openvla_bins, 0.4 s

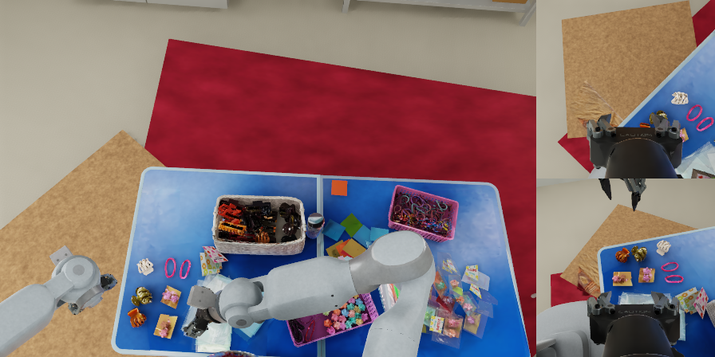R -208 356 1249, -51 30 81, 23 -86 46, 80. L -451 314 1247, -18 37 91, 73 -57 37, 80. Camera 1434, 2 -44 -90

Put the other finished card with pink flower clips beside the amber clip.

130 127 127 128 128 128 203 128 128 128 128 128 128 202
